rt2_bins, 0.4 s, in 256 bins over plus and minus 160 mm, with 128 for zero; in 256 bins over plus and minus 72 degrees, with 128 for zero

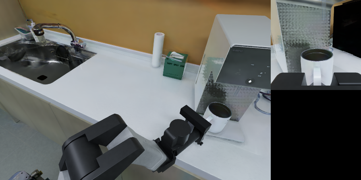R 512 -280 66, 89 -46 6, -46 -89 -2, 11. Camera 70 -210 544, 67 36 -65, 47 -88 0

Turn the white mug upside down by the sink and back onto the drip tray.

0 129 128 128 128 128 128 255
